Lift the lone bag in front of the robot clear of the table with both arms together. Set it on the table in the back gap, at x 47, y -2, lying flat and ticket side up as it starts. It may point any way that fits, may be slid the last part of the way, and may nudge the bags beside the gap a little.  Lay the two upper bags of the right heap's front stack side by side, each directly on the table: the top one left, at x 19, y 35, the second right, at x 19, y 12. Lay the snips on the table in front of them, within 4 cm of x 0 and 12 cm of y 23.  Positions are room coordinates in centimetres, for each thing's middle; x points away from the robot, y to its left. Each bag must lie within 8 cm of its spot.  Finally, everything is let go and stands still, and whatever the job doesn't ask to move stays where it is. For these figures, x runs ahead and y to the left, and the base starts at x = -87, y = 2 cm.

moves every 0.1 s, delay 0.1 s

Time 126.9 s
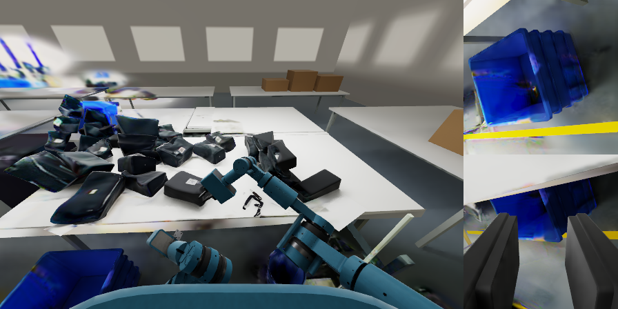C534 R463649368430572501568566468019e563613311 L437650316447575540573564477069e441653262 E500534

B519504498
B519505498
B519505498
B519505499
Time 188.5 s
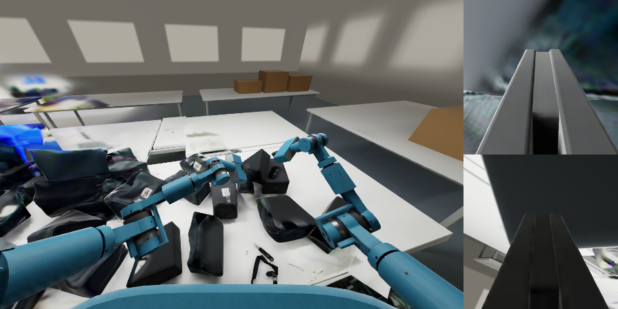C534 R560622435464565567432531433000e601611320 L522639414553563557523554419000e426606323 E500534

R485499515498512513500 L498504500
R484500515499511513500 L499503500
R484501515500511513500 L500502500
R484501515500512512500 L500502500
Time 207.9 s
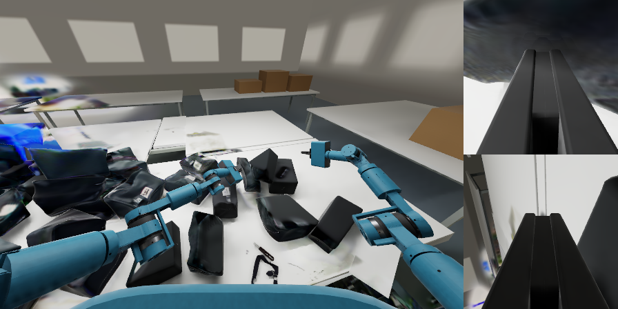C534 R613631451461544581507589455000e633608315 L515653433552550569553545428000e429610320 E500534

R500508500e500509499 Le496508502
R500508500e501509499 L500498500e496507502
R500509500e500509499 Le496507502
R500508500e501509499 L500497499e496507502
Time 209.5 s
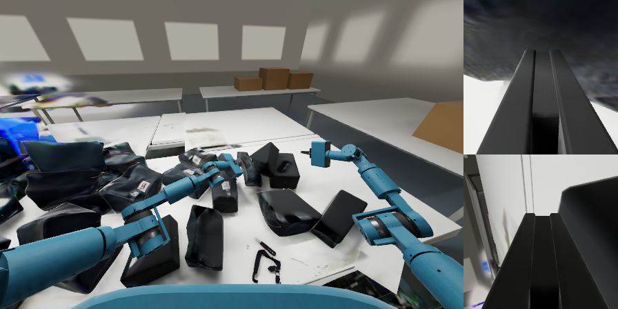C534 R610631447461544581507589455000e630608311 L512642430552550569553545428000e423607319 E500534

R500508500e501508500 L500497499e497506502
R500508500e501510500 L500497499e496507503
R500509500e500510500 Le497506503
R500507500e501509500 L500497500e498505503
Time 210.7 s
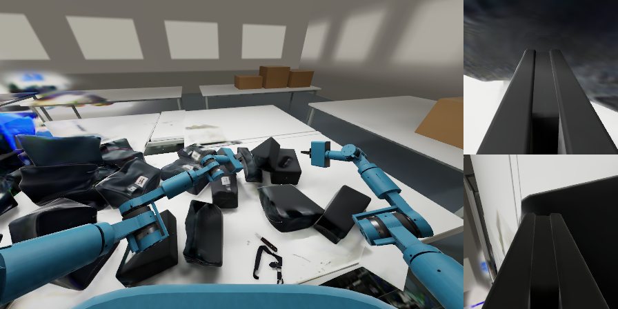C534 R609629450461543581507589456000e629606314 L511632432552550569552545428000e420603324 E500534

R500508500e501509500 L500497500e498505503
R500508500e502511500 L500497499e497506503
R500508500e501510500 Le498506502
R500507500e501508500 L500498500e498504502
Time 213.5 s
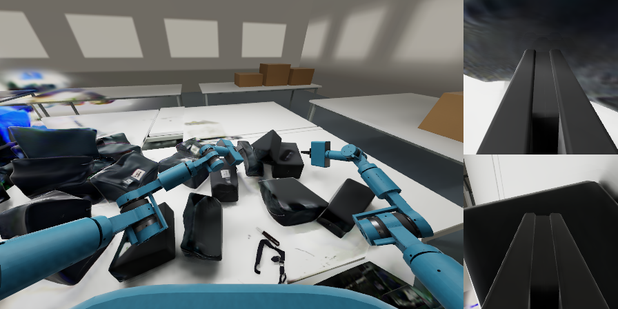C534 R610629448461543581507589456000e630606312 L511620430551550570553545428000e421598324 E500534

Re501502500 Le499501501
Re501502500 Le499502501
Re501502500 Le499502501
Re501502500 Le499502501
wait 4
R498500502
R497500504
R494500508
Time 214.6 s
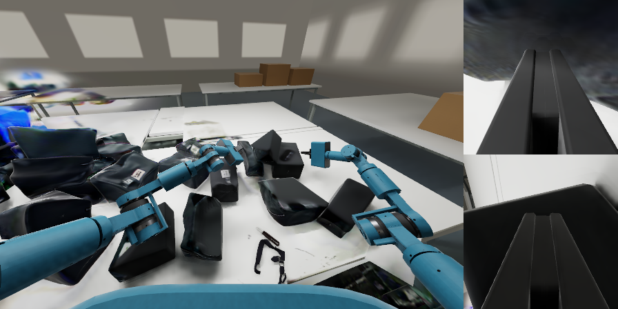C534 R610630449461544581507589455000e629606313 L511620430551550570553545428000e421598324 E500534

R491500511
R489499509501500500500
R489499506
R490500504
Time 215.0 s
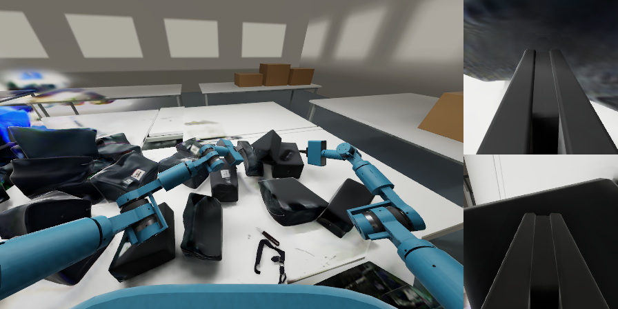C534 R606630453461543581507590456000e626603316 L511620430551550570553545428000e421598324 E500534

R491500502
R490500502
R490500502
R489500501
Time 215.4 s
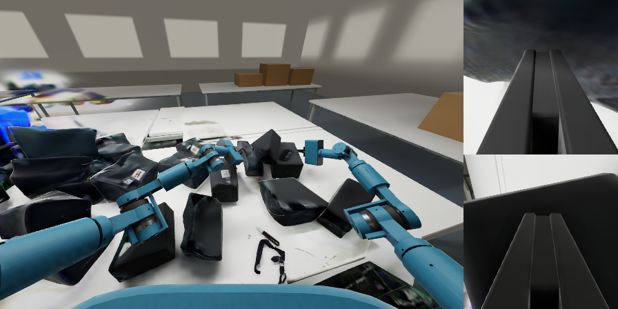C534 R602629454461543581507590456000e624603316 L511620430551550570553545428000e421598324 E500534

R490500501
R490499502
R490500502
R490500502
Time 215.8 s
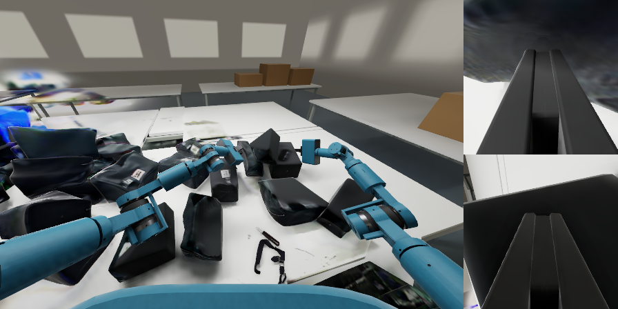C534 R598629454461543581507590456000e622603317 L511620430551550570553545428000e421598324 E500534

R491500501
R493500501
R496500501
R498501500
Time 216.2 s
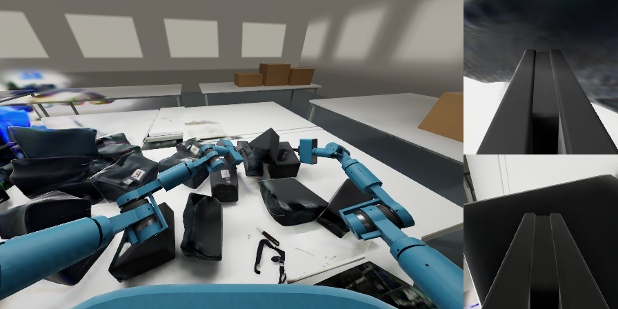C534 R595629455461543581507590457000e620603317 L511620430551550570553545428000e421598324 E500534

hold
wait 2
R499500500
R498500500
R496500501
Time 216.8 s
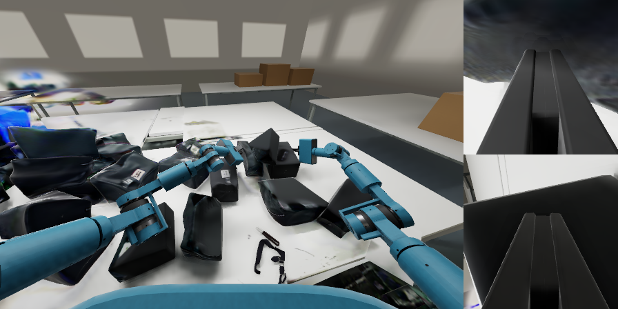C534 R595629455461543581507590456000e620603317 L511620430551550570553545428000e421598324 E500534

R494500501
R492500501
R492500501
R492500501
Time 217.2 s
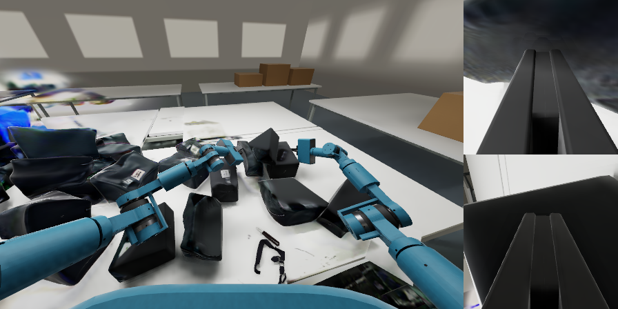C534 R592629455461543581507590456000e619603318 L511620430551550570553545428000e421598324 E500534

R493500501
R493500501
R493500501
R495500501
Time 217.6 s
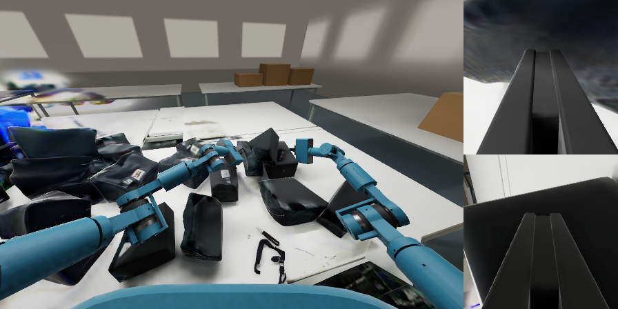C534 R589628456461543581507590456000e617603318 L511620430551550570553545428000e421598324 E500534

R497500501
hold
hold
hold
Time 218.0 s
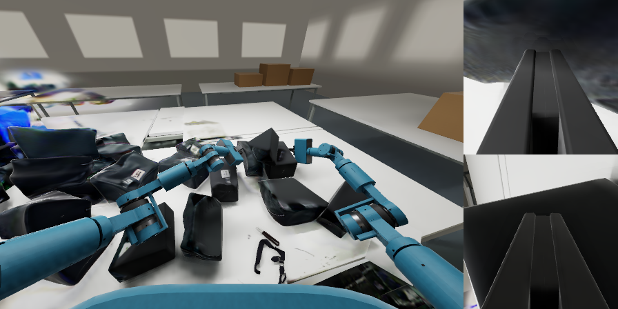C534 R589629456461543581507590456000e617603318 L511620430551550570553545428000e421598324 E500534

hold
R499500499
R497501499
R496501499500498500500
R494500498
R493500497500498501500
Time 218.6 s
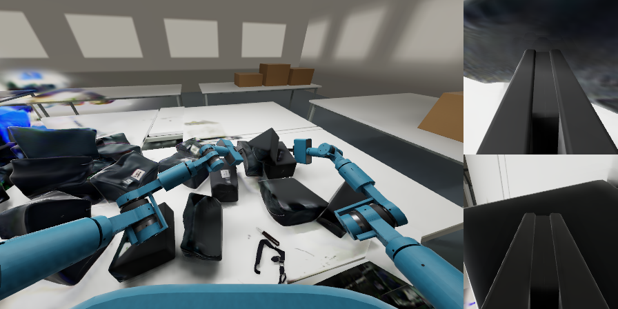C534 R587629455459543581508590456000e617604318 L511620430551550570553545428000e421597324 E500534

R493501497
R493500498500499501500
R493500497499498501500
R495501498
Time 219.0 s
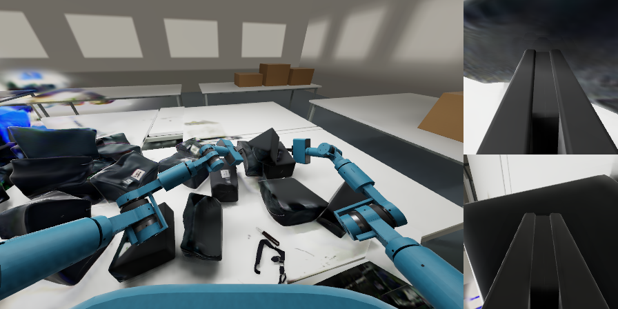C534 R584629454457543579508590456000e616604318 L511620430551550570553545428000e421597324 E500534

R497500499
R498500499
hold
hold
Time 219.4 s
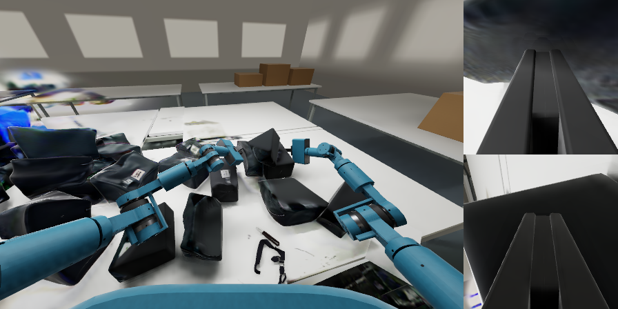C534 R583628454456542579508590456000e616604318 L511620430551550570553545428000e421598324 E500534

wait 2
L498499499
L496497498
L495493497499500499500
L494490496499500498500
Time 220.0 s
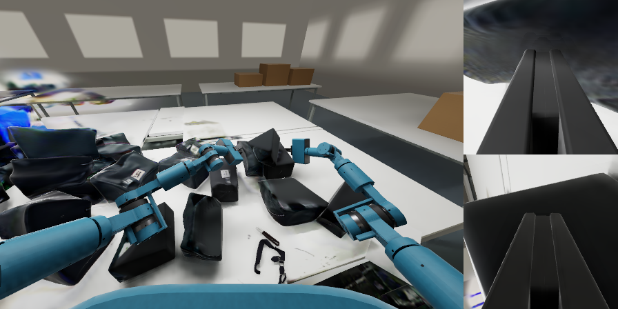C534 R583628454456542579508590456000e616604318 L510618429552551569553545428000e420597324 E500534

L496487496498500497500
L498484496496500495500
L500483497496500495500
L502485497496500495500
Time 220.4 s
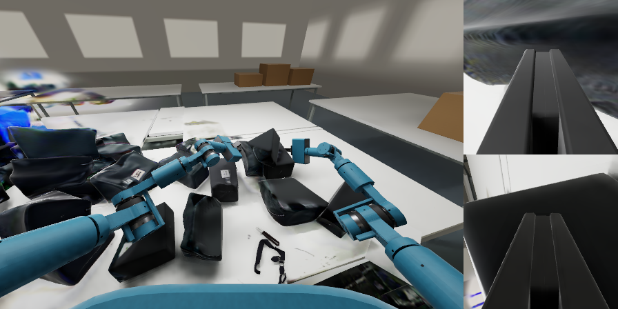C534 R583628454456542579508590456000e616604318 L509612427555551567555538426000e417596325 E500534

L506489498496500495500e497490504
L508492499496500495500e499490504
L510496501497500495500
L514499501496499495500
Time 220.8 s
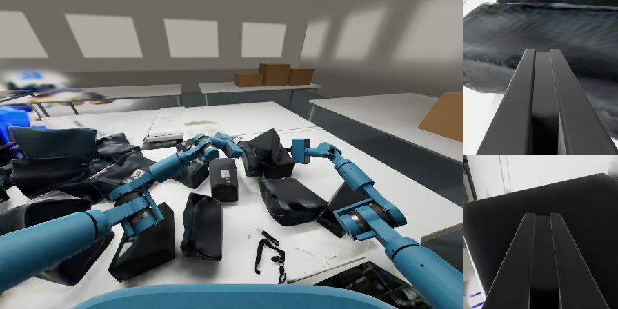C534 R583628454456542579508590456000e616604318 L512609427558550564558530424000e418592326 E500534

L516502501496499495500
L516502501497500495500
L511502500497500496500e505492502
L507501500e501492503
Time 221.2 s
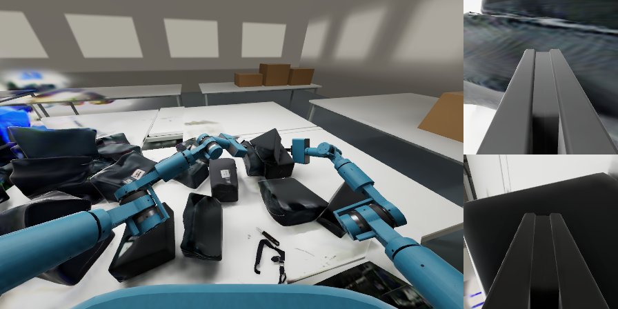C534 R583628454456542579508590456000e616604318 L518609427562549562560521423000e422590326 E500534

L504501501
hold
hold
hold
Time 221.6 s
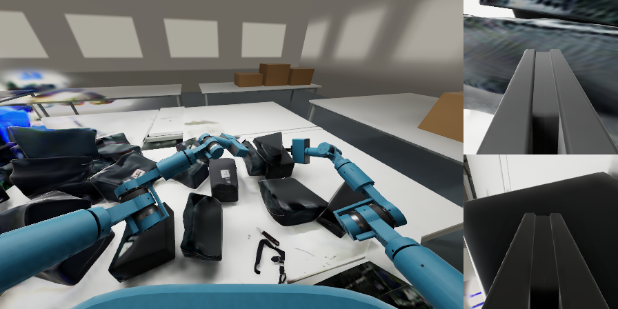C534 R583628454456542579508590456000e616604318 L519609428561549562561521423000e422589326 E500534

hold
L500497500
L499495500
L499490500
L500486500
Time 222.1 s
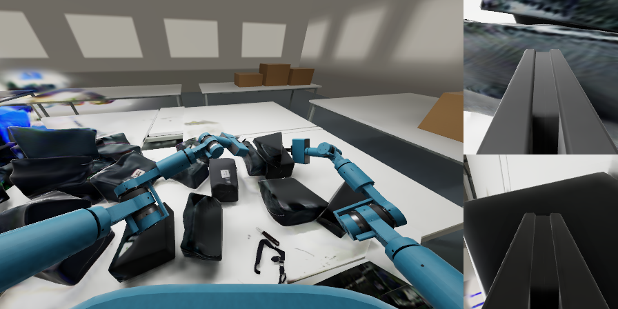C534 R583628454456542579508590456000e616604318 L519607428562549562560521423000e422588327 E500534

L500488500
L500491500
L500496500
hold
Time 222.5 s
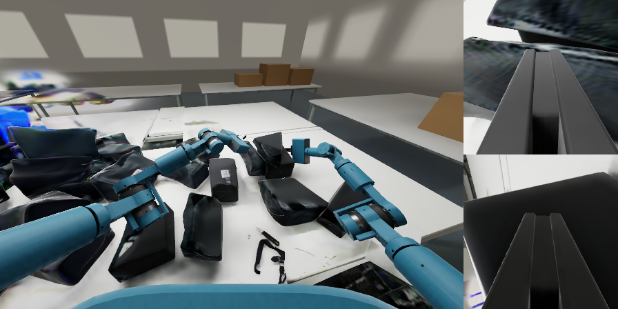C534 R583628454456542579508590456000e616604318 L519603428562549562560521423000e422586327 E500534

hold
hold
L502500500501500501500
L505500500502500502500
L511500501503499505500
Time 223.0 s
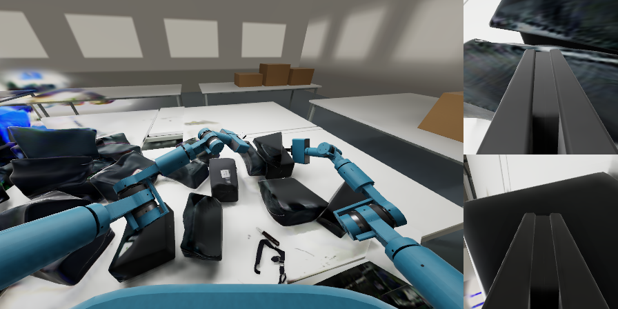C534 R583628454456542579508590456000e616604318 L519603428561549562560523423000e424585327 E500534

L516500501505498507500
L518500500505499506500
L517502500504499505500
L515503501502499502500
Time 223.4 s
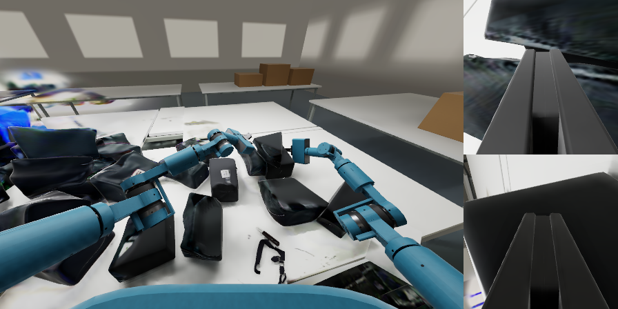C534 R583628454456542579508590456000e616604318 L526604429554550567560533427000e431582326 E500534

L514505500
L509504500
L506502500
L503501500
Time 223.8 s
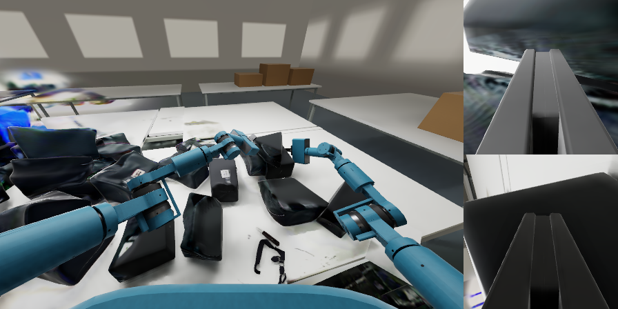C534 R583628454456542579508590456000e616604318 L530605429554550567560533427000e436580325 E500534

hold
hold
hold
L501503500500500501500
L501504500
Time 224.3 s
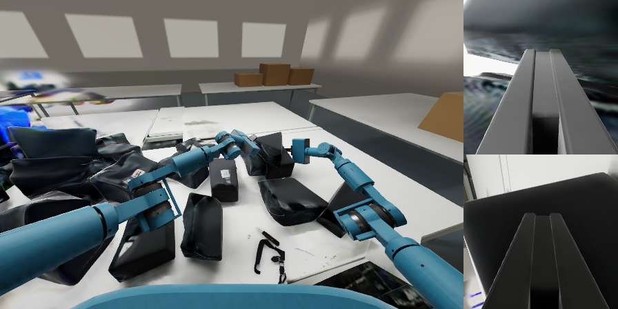C534 R583628454456542579508590456000e616604318 L530606429554550568560534427000e436580324 E500534

L503507499502500501500
L505510499
L505512498501500501500
L503511499501500502500
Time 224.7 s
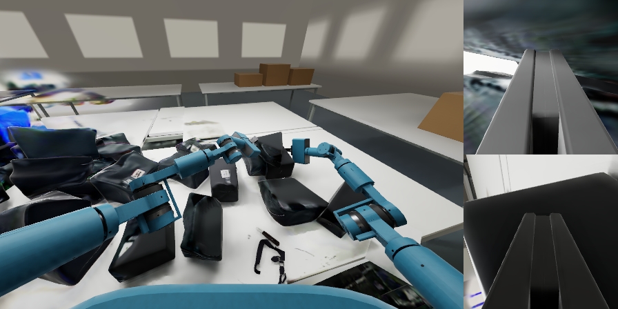C534 R583628454456542579508590456000e616604318 L532608428553549569560536428000e437581324 E500534

L502510499
L501508499
L500507500
L500506500
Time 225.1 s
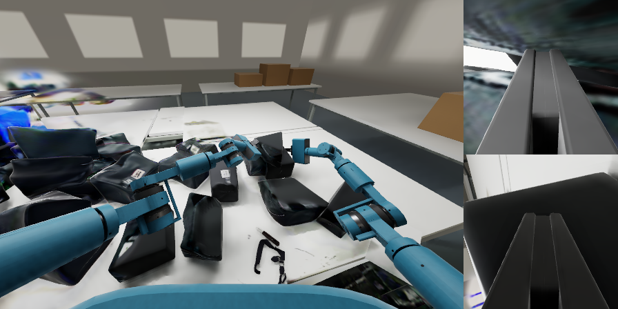C534 R583628454456542579508590456000e616604318 L532612428553550569559537428000e437581324 E500534

L500504500
L500503500
hold
hold
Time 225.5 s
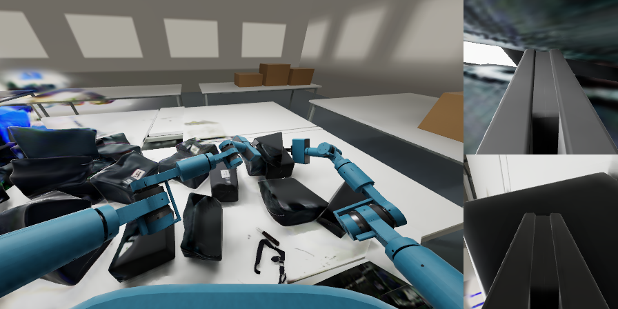C534 R583628454456542579508590456000e616604318 L532613428553550569559537428000e437581324 E500534

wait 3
L500501500
L500502500
L499503500
L500503500
L500502500
L500501498
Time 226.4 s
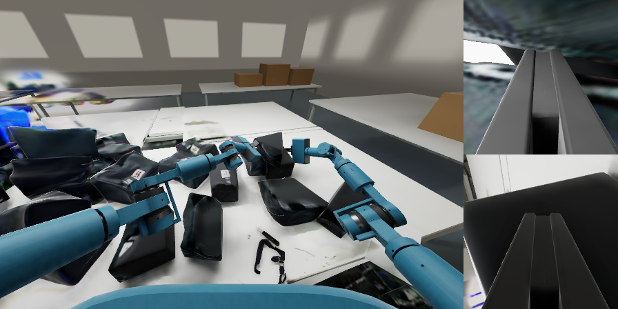C534 R583628454456542579508590456000e616604318 L533614428553550569559537428000e437582324 E500534

L499501497
L498501495e498515497
L498501493e497519496
L498502493
